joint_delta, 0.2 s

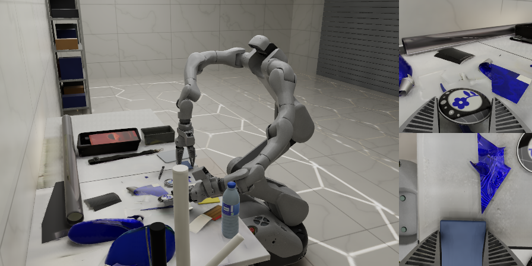R joints 44 1 -118 -76 67 -59 31, 462 53 22, 0 0 -100, 100 0 0, 65. L joints 34 39 -4 -46 -17 -7 -61, 639 394 49, 74 -55 -38, -59 -81 0, 78. Camera 976 1689 831, -32 -88 -34, -94 34 0

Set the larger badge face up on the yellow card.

R498500499500500500499490 L500500500500500500500495
